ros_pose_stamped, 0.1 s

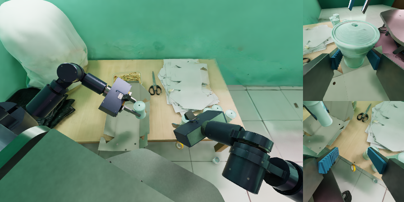R 445 55 161, 33 54 -77, 85 -52 0, 60. L 426 243 135, 15 -85 -51, -99 -17 0, 42. Base. Head 28 55. Camera 145 37 700, 51 26 -82, 46 -89 0
right_pose: {position: {x: 0.4446, y: 0.0547, z: 0.1609}, orientation: {x: -0.821, y: -0.461, z: -0.294, w: 0.166}}
right_gripper: {position: 0.0603}
left_pose: {position: {x: 0.4256, y: 0.2432, z: 0.1353}, orientation: {x: 0.664, y: -0.561, z: 0.378, w: 0.317}}
left_gripper: {position: 0.0415}
base: {forward: 0.0000, left: 0.0000, turn_left: 0.000}
head: {pan: 0.488, tilt: 0.959}

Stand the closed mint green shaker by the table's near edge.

right_pose: {position: {x: 0.4444, y: 0.0547, z: 0.1610}, orientation: {x: -0.821, y: -0.460, z: -0.294, w: 0.166}}
right_gripper: {position: 0.0606}
left_pose: {position: {x: 0.4210, y: 0.2544, z: 0.1356}, orientation: {x: 0.670, y: -0.555, z: 0.381, w: 0.312}}
left_gripper: {position: 0.0000}
head: {pan: 0.486, tilt: 0.958}
